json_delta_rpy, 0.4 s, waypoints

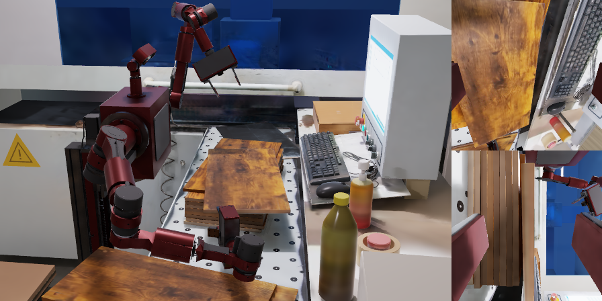R 368 -447 120, -31 95 0, 0 0 100, 58. L 331 119 389, 47 -9 -88, 87 17 46, 89. Camera 521 -1774 827, -10 93 -34, 99 10 0

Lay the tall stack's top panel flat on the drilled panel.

{"right": {"position": {"x": -3.6, "y": 16.3, "z": 0.0}, "rotation": {"roll": 0.0, "pitch": -0.1, "yaw": -0.1}, "grip": 0.56}, "left": {"position": {"x": 3.0, "y": 2.9, "z": 1.8}, "rotation": {"roll": -0.2, "pitch": -0.4, "yaw": 0.2}, "grip": 0.95}}
